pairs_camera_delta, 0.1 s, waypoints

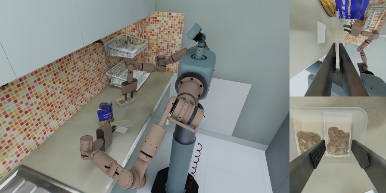R -147 10 1594, -11 73 68, 78 -36 52, 58. L -202 206 1155, 25 -25 94, -3 -97 -25, 5. Camera 951, 0 -83 -56

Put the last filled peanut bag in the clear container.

R: position x=+0 y=-12 z=-8 rotation rx=+0.1 ry=+0.2 rz=+0.5 grip=-1 | L: position x=+0 y=+0 z=+0 rotation rx=-0.1 ry=+0.9 rz=-0.1 grip=-5
